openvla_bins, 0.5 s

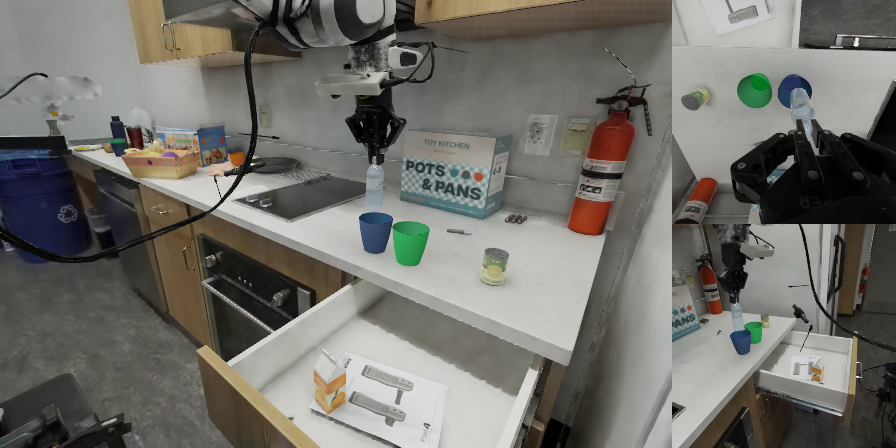R 86 -141 704, 10 86 50, -77 -25 59, 15. Camera 537, 0 -93 -37

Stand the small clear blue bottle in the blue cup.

128 128 129 128 128 128 0
